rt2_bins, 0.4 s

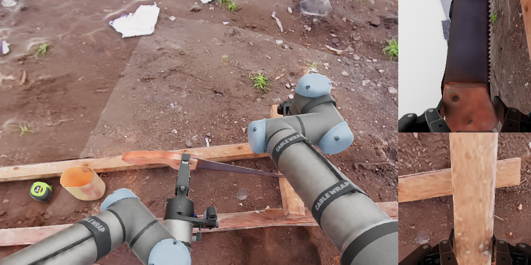R 447 -323 132, -15 -4 -99, 0 -100 5, 48. L 362 0 250, 100 -4 -5, -4 9 -100, 73. Camera 70 -44 927, 50 1 -87, 4 -100 1

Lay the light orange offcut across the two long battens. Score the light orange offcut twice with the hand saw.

0 123 129 126 127 128 126 232 128 128 128 128 128 128 159
